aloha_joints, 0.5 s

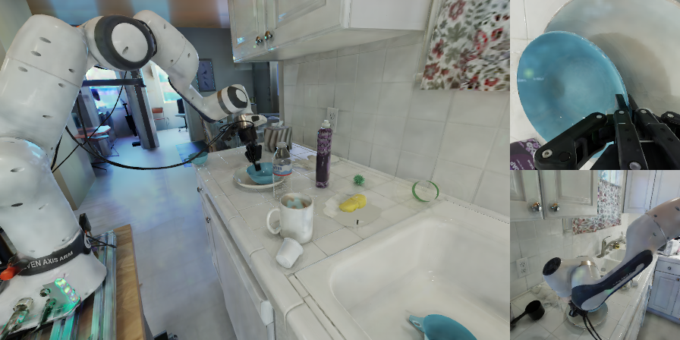R joints 10 33 10 -94 -34 110 40, 630 97 48, -3 -48 -88, 5 88 -48, 4. Camera 217 -602 377, 46 80 -38, 85 -52 -7
[0.167, 0.576, 0.178, -1.635, -0.586, 1.921, 0.696, 0.05]

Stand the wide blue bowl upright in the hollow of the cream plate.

[0.168, 0.591, 0.170, -1.634, -0.608, 1.938, 0.690, 0.00]
